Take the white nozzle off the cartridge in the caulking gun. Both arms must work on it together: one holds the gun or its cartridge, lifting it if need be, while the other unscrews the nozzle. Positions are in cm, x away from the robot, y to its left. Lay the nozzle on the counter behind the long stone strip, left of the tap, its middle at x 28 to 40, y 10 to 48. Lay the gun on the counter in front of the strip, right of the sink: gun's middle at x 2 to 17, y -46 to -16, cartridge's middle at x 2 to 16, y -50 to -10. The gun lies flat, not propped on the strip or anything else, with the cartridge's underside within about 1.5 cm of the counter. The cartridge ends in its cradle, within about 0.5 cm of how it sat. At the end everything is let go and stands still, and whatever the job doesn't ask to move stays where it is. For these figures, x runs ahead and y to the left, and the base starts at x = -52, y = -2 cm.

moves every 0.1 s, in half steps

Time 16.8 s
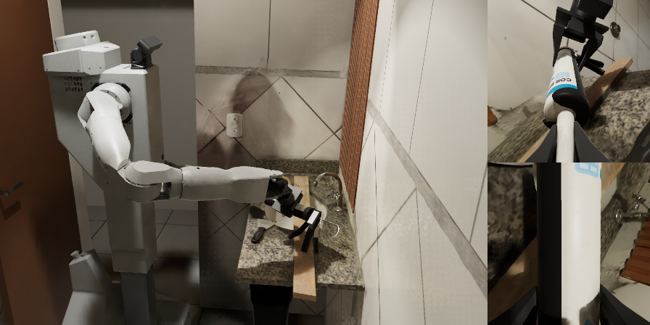C520 R546683631536570561555431547049e422635570 L521685667555489417425535445014e397702766 E500542

R501494504 L498502498457508566490
R501494504 L494502501465506551490
R500496502 L490502503475504538490
R500496502 L489504508489502520490
R502496502 L487504510497500506490
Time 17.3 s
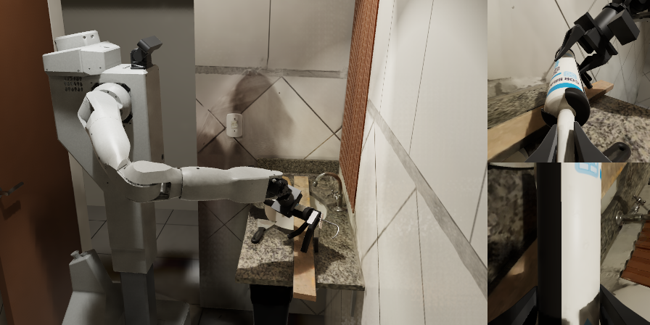C520 R546683632536570562555431547049e422635570 L520685668556488418417494444014e391702758 E500542

R504496499 L491502509
R504496497 L489504512
R504494497 L490502514e493498521
R504494497 L491502509e496498519
R502496498 L495502507
